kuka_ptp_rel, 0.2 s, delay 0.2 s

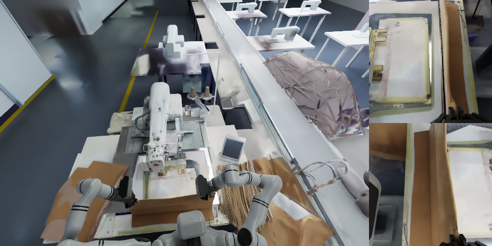R joints 73 59 -97 -109 -68 -98 176, 244 -62 236, 7 35 -93, 100 1 7, 9. L joints -18 -15 98 89 40 90 -98, 243 308 236, 7 -34 -94, -100 0 -7, 8. Camera -50 35 1207, 66 -4 -75, -9 -100 -2

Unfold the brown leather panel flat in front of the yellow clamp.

R: PTP_REL {A1 -0.31, A2 0.06, A3 -0.01, A4 -0.08, A5 -0.16, A6 0.06, A7 -0.18}
R: GRIP(0.0)
L: PTP_REL {A1 -0.64, A2 -0.34, A3 0.36, A4 -0.30, A5 0.31, A6 0.20, A7 -0.11}
L: GRIP(0.0)
